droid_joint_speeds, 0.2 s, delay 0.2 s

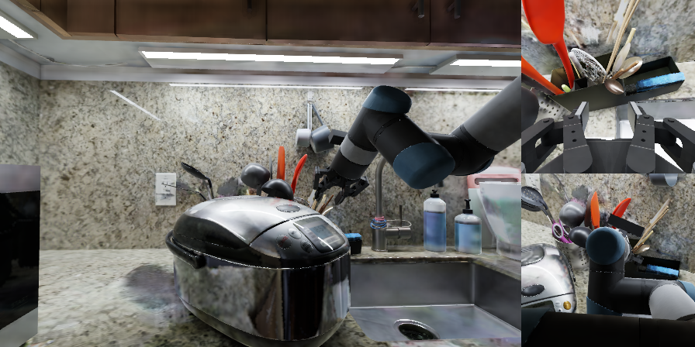R joints -215 -57 94 -174 -96 21, 706 -369 197, 53 -50 -68, -79 -58 -19, 45. Camera 516 296 253, 52 -86 1, -86 -52 0

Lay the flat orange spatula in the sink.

[0.15, -0.01, -0.09, -0.19, -0.13, -0.23, 0.47]
